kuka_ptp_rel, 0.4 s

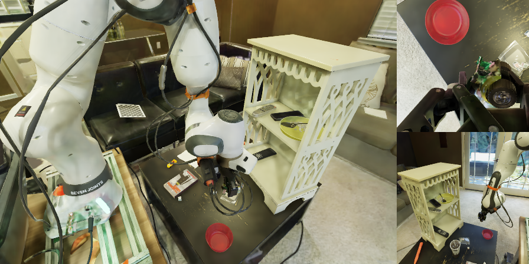R joints -20 30 3 -146 11 181 -6, 421 -138 290, 8 1 -100, 38 92 4, 50. Camera 83 -496 912, 41 70 -59, 86 -51 -2

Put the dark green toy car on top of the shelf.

PTP_REL {A1 5.06, A2 -15.83, A3 -0.61, A4 0.19, A5 -8.35, A6 -12.31, A7 -6.67}
GRIP(10.4)
